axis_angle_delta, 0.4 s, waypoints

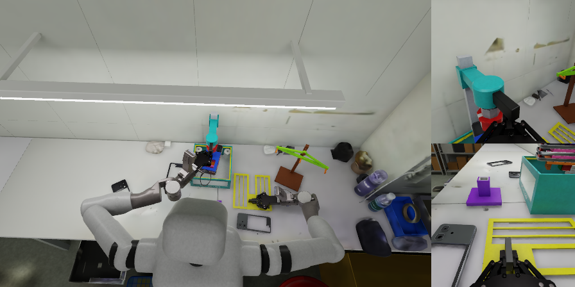R 343 -255 19, 5 94 -33, 100 -5 1, 10. L 477 -20 296, 79 -61 -3, -61 -79 1, 0. Camera -126 -46 1235, 57 1 -82, 3 -100 1

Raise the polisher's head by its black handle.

right position: -0.2 0.0 -0.2; rotation: 0.07 0.99 0.08 0.3; gripper: 0.0
left position: 0.2 0.0 3.8; rotation: -0.44 -0.90 -0.04 1.8
